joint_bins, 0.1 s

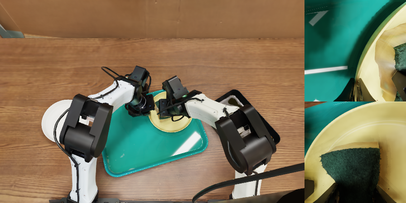R joints 30 115 69 -21 -7 25, 373 -8 29, 29 32 -90, 16 -95 -28, 35. L joints -21 120 77 -40 16 -29, 360 57 25, 1 -32 -95, 10 -94 32, 3. Camera -22 30 915, 44 1 -90, 1 -100 -1

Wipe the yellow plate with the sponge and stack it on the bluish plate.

122 127 126 131 120 122 85 128 128 128 128 128 128 0
